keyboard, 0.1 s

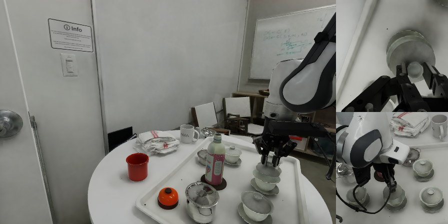R 363 314 509, 0 100 0, -99 0 16, 25. Camera 435, 0 26 97, 100 -2 0

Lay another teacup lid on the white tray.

> x25
